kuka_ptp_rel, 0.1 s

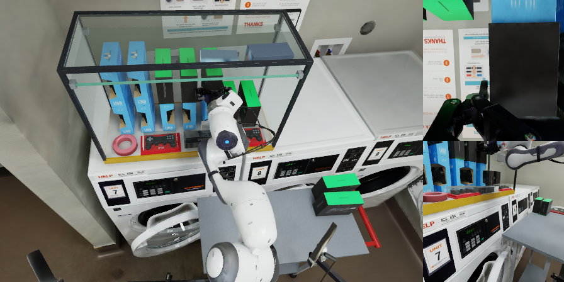R joints 109 -34 -105 -90 -59 176 26, 806 -103 293, 97 7 -21, -7 100 1, 77. Camera 4 -12 1028, 58 -8 -81, -5 -100 7

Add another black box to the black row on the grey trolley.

PTP_REL {A1 0.08, A2 0.08, A3 -0.18, A4 0.04, A5 -0.15, A6 0.14, A7 0.26}
GRIP(76.7)
